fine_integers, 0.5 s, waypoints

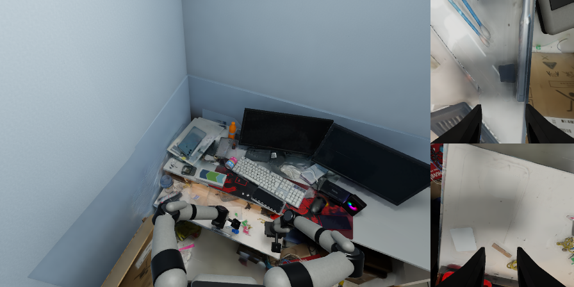R 326 -269 98, 0 -1 -100, 9 100 -1, 26. L 384 10 65, 2 6 -100, -94 35 0, 37. Camera -56 48 1259, 65 1 -76, 5 -100 3
32607,-26934,9817,1416,31370,-86,2635,38446,1046,6501,-17598,25450,543,3674

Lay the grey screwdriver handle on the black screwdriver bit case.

32630,-26925,9840,1417,31367,-92,2712,35811,-777,5264,-17769,25673,153,3722
